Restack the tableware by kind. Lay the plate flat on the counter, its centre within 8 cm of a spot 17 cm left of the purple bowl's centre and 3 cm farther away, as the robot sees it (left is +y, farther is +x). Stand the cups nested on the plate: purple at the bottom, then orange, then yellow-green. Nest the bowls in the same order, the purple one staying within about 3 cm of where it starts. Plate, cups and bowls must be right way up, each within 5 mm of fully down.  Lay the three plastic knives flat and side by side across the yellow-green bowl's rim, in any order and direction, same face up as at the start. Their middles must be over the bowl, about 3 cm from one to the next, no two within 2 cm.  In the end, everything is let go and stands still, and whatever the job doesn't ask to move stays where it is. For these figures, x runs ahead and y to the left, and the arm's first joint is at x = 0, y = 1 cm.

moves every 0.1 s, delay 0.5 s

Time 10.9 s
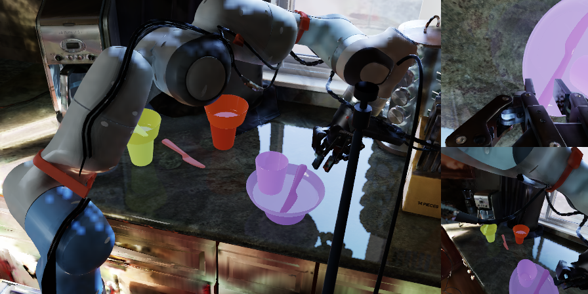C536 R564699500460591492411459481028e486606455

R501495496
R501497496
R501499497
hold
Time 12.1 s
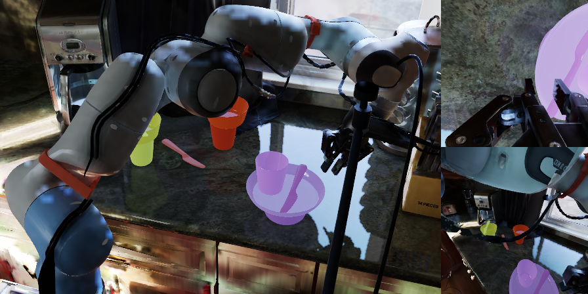C536 R568699499458590491412457480028e490612456

R488523497500501499495
R488522497
R488519497
R488515497
R489512497
R490507497
R492503498
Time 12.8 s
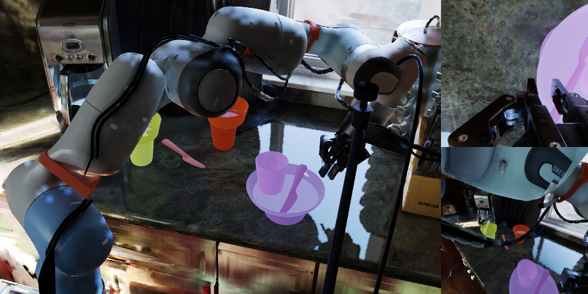C536 R566704499457590491412456481023e490612456

R493499498
R493498499
R493498499
R493498499
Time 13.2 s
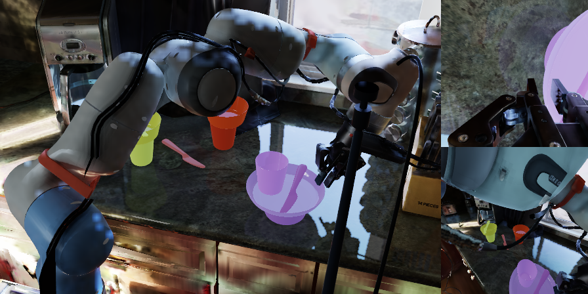C536 R564709499457590490412456481023e490612457

R492499498
R492502496
R493505495
R496506495
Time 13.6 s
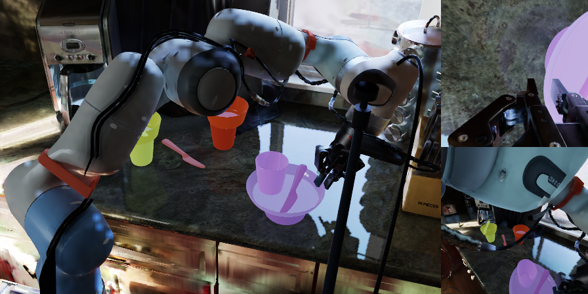C536 R564709499458590490412456481023e489611457

R498505496
R500503498
hold
R503499500
